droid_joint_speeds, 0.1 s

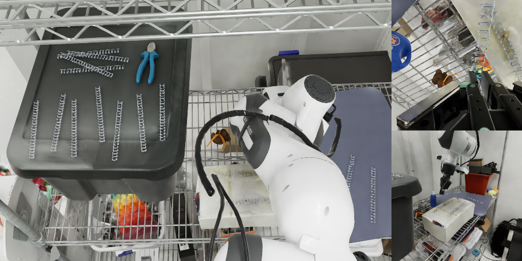R joints -25 43 16 -89 11 136 -82, 722 -94 164, 15 29 -95, -87 49 1, 12. Camera 149 -4 1150, 54 7 -84, 4 -100 -6

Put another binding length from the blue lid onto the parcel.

[-0.03, -0.05, 0.20, -0.17, -0.17, -0.19, -0.69, 1.00]
